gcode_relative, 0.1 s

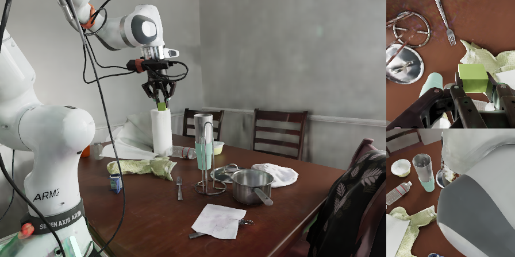R 430 105 353, 15 4 -99, -49 87 -4, 32. Camera -122 -620 443, 69 70 -21, 71 -71 -4

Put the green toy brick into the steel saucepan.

G91 G1 X7.2 Y-12.6 Z0.4 A0.1 B0.2 C2.4 S0.1
